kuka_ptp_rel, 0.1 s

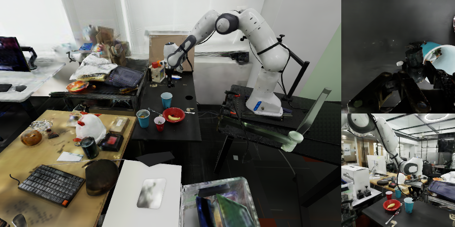R joints -11 50 2 -93 -2 143 -29, 670 -106 172, -1 1 -100, -34 94 1, 31. Camera 201 1063 926, 28 -71 -64, -93 -37 0

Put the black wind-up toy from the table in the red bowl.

PTP_REL {A1 1.31, A2 -0.85, A3 -0.23, A4 -1.93, A5 0.21, A6 0.96, A7 2.07}
GRIP(0.0)
